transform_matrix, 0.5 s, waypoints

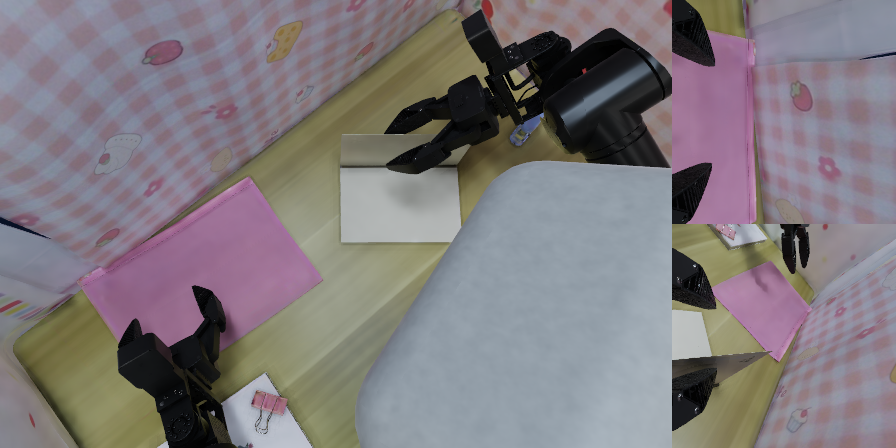R 334 -189 141, 34 78 -52, 70 -58 -42, 60. L 381 220 101, 81 -14 -57, -17 -99 0, 92. Camera 167 58 886, 17 -14 -97, -64 -77 0
right matrix: 0.630 0.698 0.341 0.334 0.219 -0.581 0.783 -0.189 0.745 -0.419 -0.519 0.141; gripper: 0.060
left matrix: 0.559 -0.168 0.812 0.381 -0.094 -0.986 -0.139 0.220 0.824 0.002 -0.567 0.101; gripper: 0.092

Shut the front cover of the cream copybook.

right matrix: 0.637 0.694 0.335 0.286 0.218 -0.579 0.786 -0.152 0.739 -0.428 -0.520 0.120
